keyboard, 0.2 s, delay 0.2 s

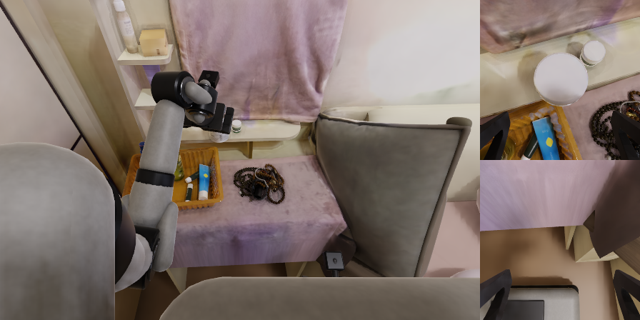R 225 701 217, 1 74 67, 100 0 -1, 89. L -76 403 531, 14 78 61, 97 -1 -22, 89. Base. Camera 589, 0 72 70, 100 0 0

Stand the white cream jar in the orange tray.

R> x1 L> d4 f21 w18
